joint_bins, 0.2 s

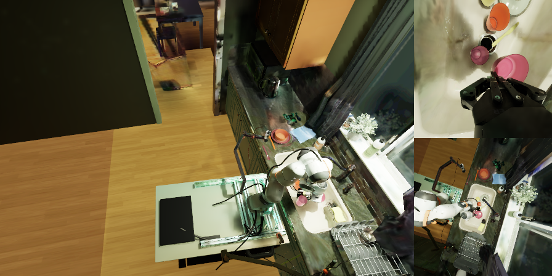R joints -28 12 32 -164 34 188 39, 387 -12 -38, 20 4 -98, 93 31 21, 3. Camera -558 -589 1702, 7 60 -80, 99 -12 0

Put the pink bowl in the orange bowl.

170 123 105 132 111 119 143 0
